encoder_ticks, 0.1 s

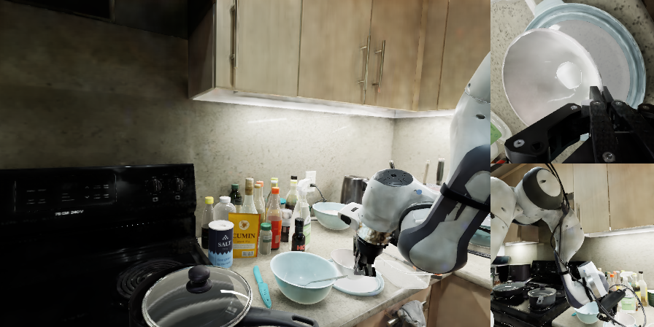R joints 4 22 -19 -130 -44 176 -23, 609 -133 61, 38 -26 -89, -73 51 -46, 5. Camera 175 467 442, 89 -45 -11, -45 -89 3
2093,2301,1832,572,1550,4054,1788,5

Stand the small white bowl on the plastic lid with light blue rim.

2090,2290,1837,560,1554,4049,1782,30
